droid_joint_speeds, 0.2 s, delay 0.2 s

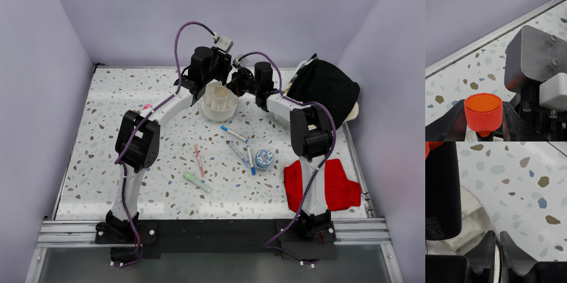R joints 16 131 93 16 -29 -11, 574 -58 96, 65 69 -33, 73 -69 -1, 6. L joints -30 127 108 7 6 0, 561 -41 219, 78 -58 -21, -59 -80 2, 26. Camera -149 42 945, 47 -3 -88, -1 -100 3

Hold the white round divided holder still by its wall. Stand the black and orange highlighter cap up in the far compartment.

[0.01, 0.00, -0.01, 0.01, 0.02, -0.01, 1.00, 0.00, 0.00, -0.02, 0.02, 0.01, 0.02, 1.00]
